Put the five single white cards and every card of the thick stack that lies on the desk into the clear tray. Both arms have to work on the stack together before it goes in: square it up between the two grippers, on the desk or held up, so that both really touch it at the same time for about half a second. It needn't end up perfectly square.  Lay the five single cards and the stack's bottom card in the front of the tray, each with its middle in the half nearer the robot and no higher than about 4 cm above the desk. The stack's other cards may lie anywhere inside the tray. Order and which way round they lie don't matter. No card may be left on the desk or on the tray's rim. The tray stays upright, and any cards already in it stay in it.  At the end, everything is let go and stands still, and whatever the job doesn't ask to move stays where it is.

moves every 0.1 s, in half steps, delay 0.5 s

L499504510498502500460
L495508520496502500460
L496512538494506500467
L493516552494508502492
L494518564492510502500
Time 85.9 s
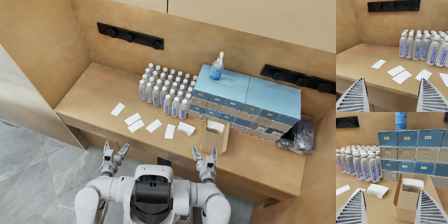C557 R561787377505536593600503494119e533736217 L432790384504539592600500495119e422736223

L492520569492510502500
L492520571492510502500
L492520571492510502500
L490520571490510503500
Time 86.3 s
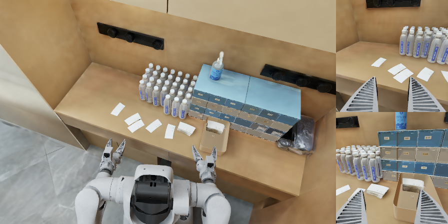C557 R561787377505536593600503494119e533736217 L431793388506542590600501493069e420743227

L488520571490510503500
L488518571492510502500
L488518571492510502500
L486520571490508503500
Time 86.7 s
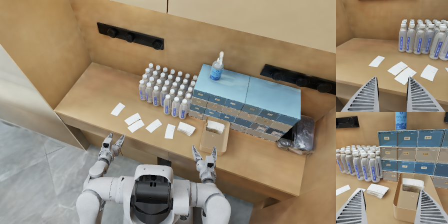C557 R561787377505536593600503494119e533736217 L428798401511548587599502487067e413760243

L484520571490508505500
L488520569490510505500e446494599
L486520569490510503500e447484595
L478520569490508505500
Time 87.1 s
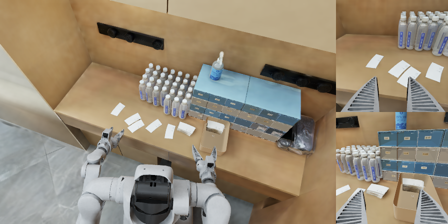C557 R561787377505536593600503494119e533736217 L426803413516554582598502480067e404770263

L482520569490508505500
L482518567490510505500
L480518567490510503500
L480516571492508502500
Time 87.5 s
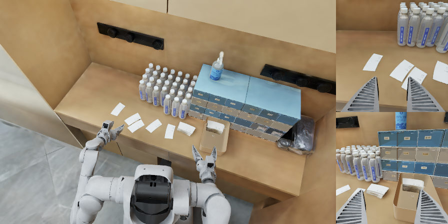C557 R561787377505536593600503494119e533736217 L424808426520561577596502474067e395771283

L480512573492508504500
L480512573492508504500e473446588
L474508576492508504500e477442587
L468508576494508504500
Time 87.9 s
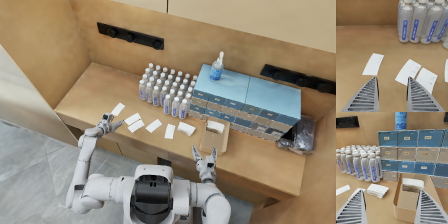C557 R561787377505536593600503494119e533736217 L421814439523567571594502467067e388767300

L470506578494508504500
L472506578494506504500
L474500574494506502500
L481492555
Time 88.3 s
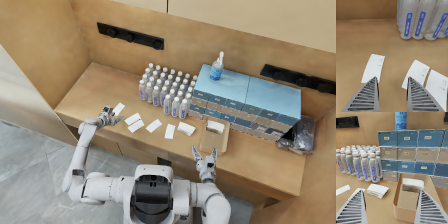C557 R561787377505536593600503494119e533736217 L420820451526573563592501461067e383759317

L483492545500502502500
L490506535498504502500
L494506532498504500500
L496502530498502500500
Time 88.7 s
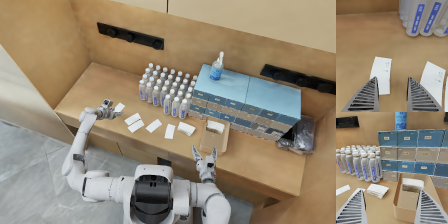C557 R561787377505536593600503494119e533736217 L416826463528578556589500455067e383749333

L497502524
L501502516
L500506508
L502510502
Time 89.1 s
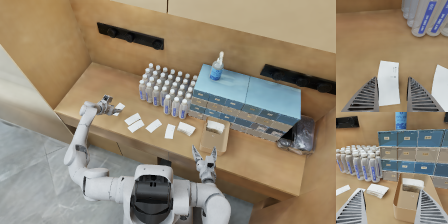C557 R561787377505536593600503494119e533736217 L413828470529580553588500453067e386744343

L500510502
L500512502
L500512502
L500508502
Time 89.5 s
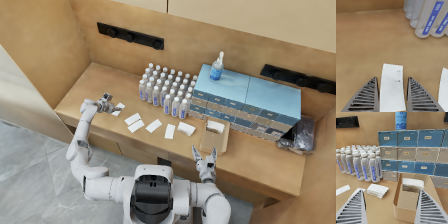C557 R561787377505536593600503494119e533736217 L413829473529580553588499452067e388741348

L498502504
L498500502
hold
hold
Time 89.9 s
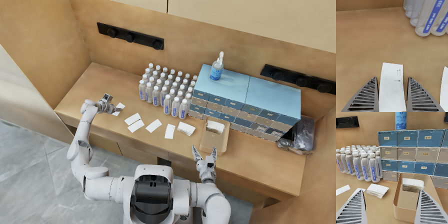C557 R561787377505536593600503494119e533736217 L413831474529580552588499452067e389742348

hold
hold
hold
L498504502
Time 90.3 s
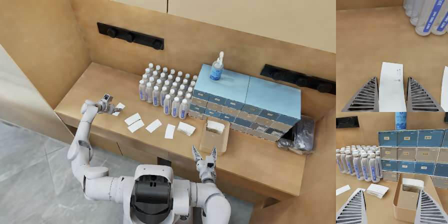C557 R561787377505536593600503494119e533736217 L413832474529580552588499452067e389742348

L496508502
L496512500
L498510500
L500508500
L500504500
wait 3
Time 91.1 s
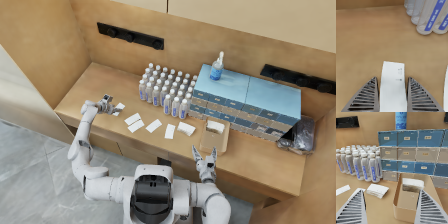C557 R561787377505536593600503494119e533736217 L412833474529580553588500452067e390742348

L502502500
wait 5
L500504500
L500504500
hold
hold
hold
hold
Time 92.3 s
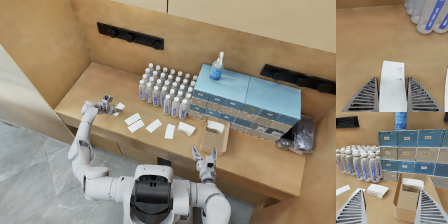C557 R561787377505536593600503494119e533736217 L412834474529580553588500452067e390742348

L500502500500500500482
L500500500500500500482
L502500498498500500491
L498498496
L500496496
L500498496
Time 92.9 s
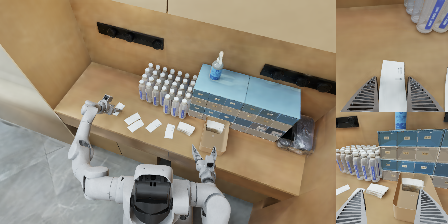C557 R561787377505536593600503494119e533736217 L412834474529580553588500452062e390742349

hold
L498500496
L498500496
L498500496
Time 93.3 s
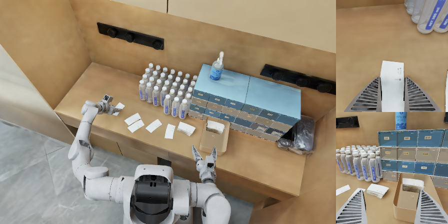C557 R561787377505536593600503494119e533736217 L412834474529580553588500452052e390742349

hold
hold
hold
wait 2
L502490500500504500500
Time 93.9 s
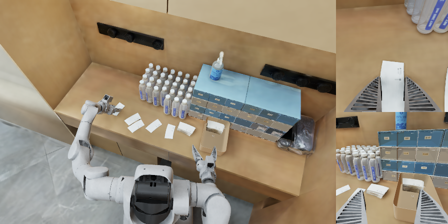C557 R561787377505536593600503494119e533736217 L412834474529580552588500452052e390742349

L502478500502508500500
L514464495502516500500
L525458491502522502500
L541470484502524502500
L553484479502524502500
L560496470502524500500
L560500468502524500500
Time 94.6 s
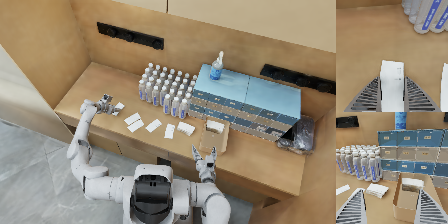C557 R561787377505536593600503494119e533736217 L413832472531580551586499449052e389741348

L562502466502526502500
L562500468502526502500
L562498468502524500500
L560500468500524500500
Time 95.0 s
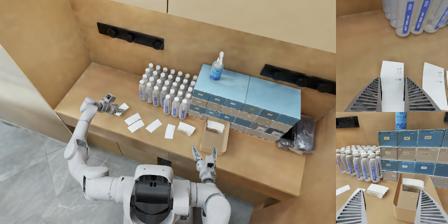C557 R561787377505536593600503494119e533736217 L422827468539580545577499436052e387739348

L562500468500524502500
L563494472502524500500
L567494472504524500500
L566496470502526500500
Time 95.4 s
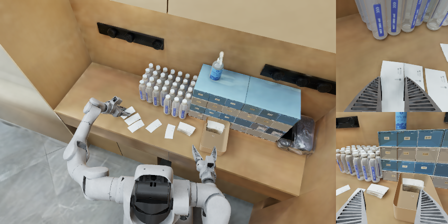C557 R561787377505536593600503494119e533736217 L435827461546580538565499424052e387740347

L568496468502526500500
L567492474502524500500
L567494472502524500500
L568494472504526500500
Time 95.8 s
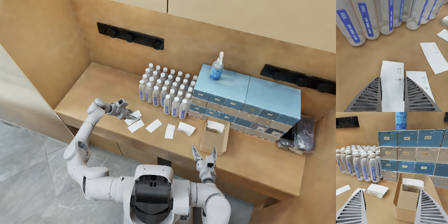C557 R561787377505536593600503494119e533736217 L447827454551580530552499415052e387740348

L568494472504526500500e511486521
L568494472502524498500e513482525
L559484483504522500500
L561488478504524500500
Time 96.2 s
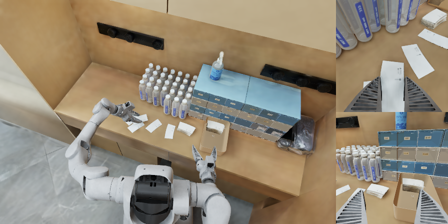C557 R561787377505536593600503494119e533736217 L459828447556580521537499407052e389740350

L568492472502526500500
L567494472502524498500
L567492474502524498500
L566496470502524500500e528480532
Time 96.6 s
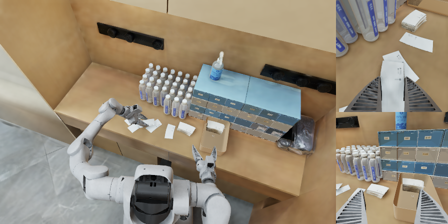C557 R561787377505536593600503494119e533736217 L472828440559580511521499402052e392739353

L568494472502524500500e530476534
L563484484506524498500
L567488478504524498500
L566494470502526500500
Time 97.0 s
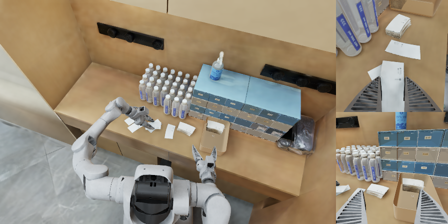C557 R561787377505536593600503494119e533736217 L484828433560580502505499400052e397738357

L567494472502524500500e546478533
L563492476502522498500e544474532
L542486496504514498500
L536494496504514498500
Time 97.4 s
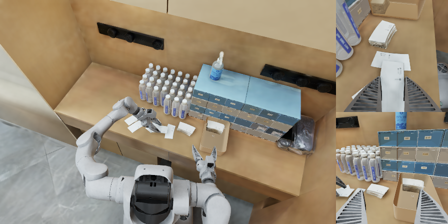C557 R561787377505536593600503494119e533736217 L496828427560580492488499401052e403735363

L531506488502516500500
L529508488502514500500e539480520
L525504491502512500500e533476518
L520494507504508498500
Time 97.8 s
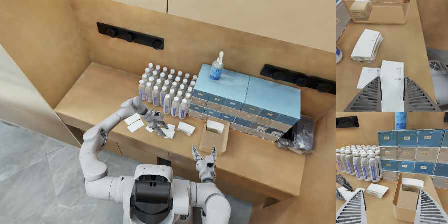C557 R561787377505536593600503494119e533736217 L508828420558580483474499404052e411733368

L514498507504506498500
L508508500502506500500
L504510500e525484511
L504510502500506500500e525480513
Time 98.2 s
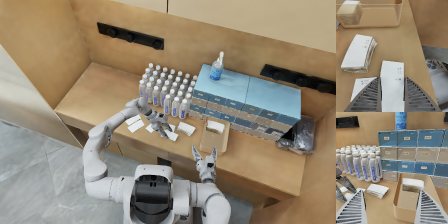C557 R561787377505536593600503494119e533736217 L513830417556580478465498406052e418731371

L503500514504504498500
L506502506502506498500
L504504502
L504502500
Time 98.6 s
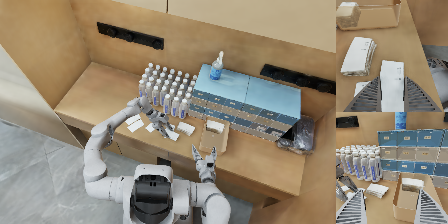C557 R561787377505536593600503494119e533736217 L515831416555580476461499408052e422730372

Le502488504
Le502488504
L503492512
L500496508
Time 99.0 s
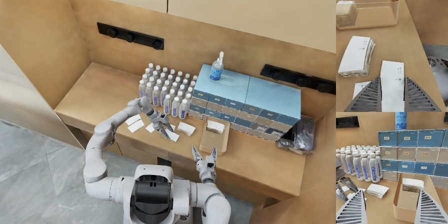C557 R561787377505536593600503494119e533736217 L515833417555580475459499409052e426728374

hold
hold
hold
hold
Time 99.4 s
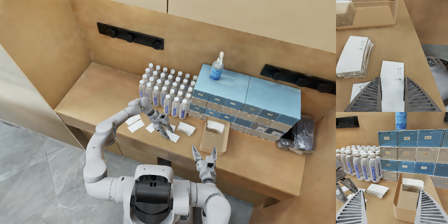C557 R561787377505536593600503494119e533736217 L515833417554580474458499409052e427727374

hold
hold
L502500500500500500516
L502500500500500500516
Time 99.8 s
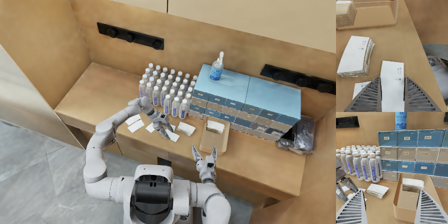C557 R561787377505536593600503494119e533736217 L515833417554580475458500409052e427727374

L500500500500500500510
hold
hold
hold
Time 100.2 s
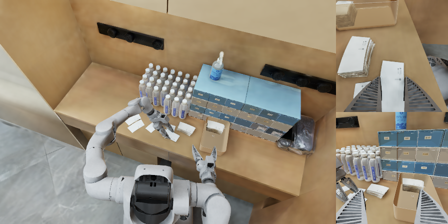C557 R561787377505536593600503494119e533736217 L515833417555580475458500409055e427727374

hold
L500492500500494500500
L500484500500488502500
L486482509500476504500
L479480515500468504500
L461492522498464506500
L451504525496462506500e439490480
